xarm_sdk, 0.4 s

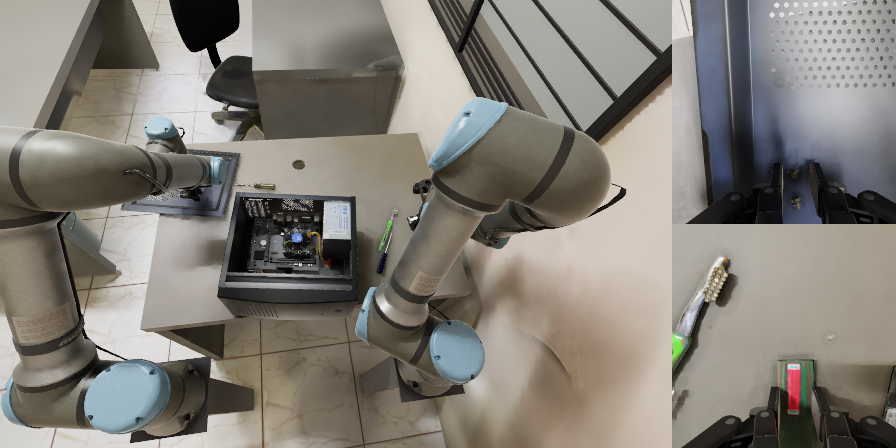R 428 -438 16, 0 -1 -100, 6 -100 1, 29. L 637 330 25, 0 0 -100, 99 -17 0, 26. Camera -59 -14 980, 48 -12 -87, -13 -99 6
right.set_servo_cartesian([428.4, -437.9, 16.3, 179.7, 0.0, 3.6])
right.set_gripper_position(281)
left.set_servo_cartesian([636.5, 330.3, 24.6, -179.9, -0.1, 80.4])
left.set_gripper_position(248)

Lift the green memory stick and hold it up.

right.set_servo_cartesian([429.2, -438.7, 39.0, 179.6, -0.1, 3.7])
right.set_gripper_position(0)
left.set_servo_cartesian([637.9, 330.1, 48.6, -180.2, -0.1, 80.4])
left.set_gripper_position(457)
